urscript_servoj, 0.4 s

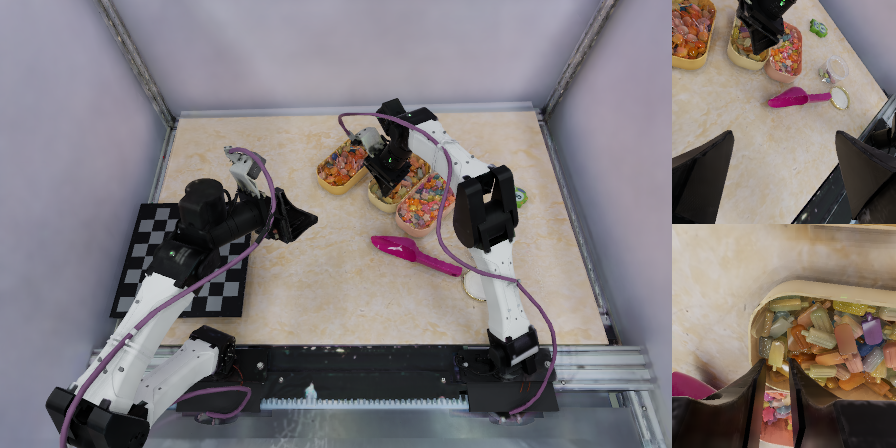R joints 25 135 122 -64 -14 -24, 430 -74 66, 10 32 -94, 78 -62 -13, 19. L joints -21 48 47 -18 27 -20, 240 125 273, 63 -72 -29, -57 -68 47, 86. Camera -171 20 953, 49 3 -87, 1 -100 -4
servoj([0.4281, 2.3519, 2.1345, -1.1111, -0.2400, -0.4183]) # right
rq_move(198) # right
servoj([-0.3609, 0.8397, 0.8257, -0.3135, 0.4696, -0.3515]) # left
rq_move(0) # left

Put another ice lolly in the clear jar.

servoj([0.4314, 2.3569, 2.1260, -1.1129, -0.2324, -0.4071]) # right
rq_move(201) # right
